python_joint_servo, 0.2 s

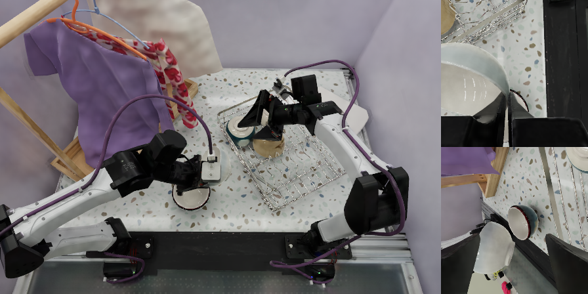R joints 14 85 69 -33 -43 38, 303 -88 222, 29 78 -56, 3 -59 -81, 85. L joints -54 61 55 -37 24 28, 129 34 214, 6 -79 -62, -99 0 -10, 5. Camera -164 0 952, 48 0 -87, 0 -100 0
right.servo_j([0.249, 1.481, 1.198, -0.582, -0.751, 0.655])
right.gripper.move(0.085)
left.servo_j([-0.939, 1.056, 0.960, -0.641, 0.422, 0.495])
left.gripper.move(0.005)

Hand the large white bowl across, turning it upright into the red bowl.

right.servo_j([0.331, 1.603, 1.377, -0.749, -0.446, 0.605])
left.servo_j([-1.009, 1.142, 1.105, -0.933, 0.258, 0.622])
left.gripper.move(0.000)
